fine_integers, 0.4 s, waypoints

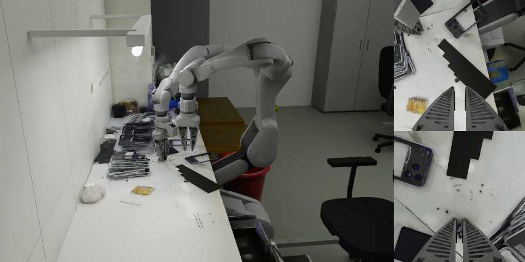R 528 23 15, 0 0 -100, 71 70 0, 12. L 410 261 169, -1 -5 -100, -97 24 0, 24. Camera 526 1787 808, -9 -93 -34, -100 10 0
52757,2332,1456,-12139,-28974,-13,1234,41036,26134,16896,19060,-24407,528,2386

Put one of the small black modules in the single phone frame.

52765,2417,1747,-12109,-28972,-96,884,41027,26125,16892,19088,-24387,531,2546
